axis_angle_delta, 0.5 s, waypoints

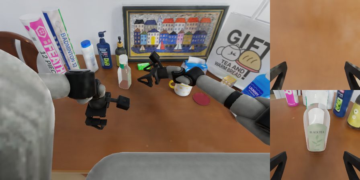R 599 21 124, 34 86 -37, 93 -37 0, 89. L 348 189 115, -1 1 -100, -100 -1 1, 89. Base. Camera 62 59 566, 69 0 -72, 0 -100 0

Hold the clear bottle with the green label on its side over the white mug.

right position: 1.1 1.6 -2.2; rotation: -0.50 0.76 -0.43 1.0
left position: 0.0 0.0 0.0; rotation: 0.55 0.15 0.82 0.1
base: 0.0 0.0 0.0
